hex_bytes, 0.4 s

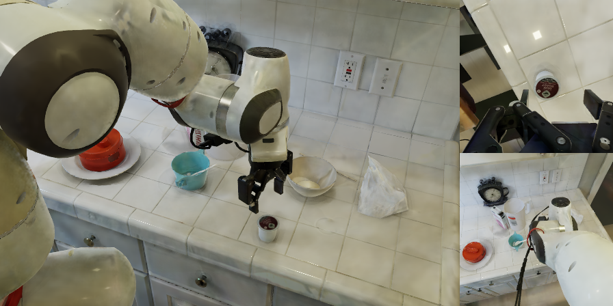R 81 672 677, 5 100 -4, 71 -1 70, 78. Camera 771, 0 62 78, 100 0 0

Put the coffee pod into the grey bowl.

7787F58457FE84C7FA219
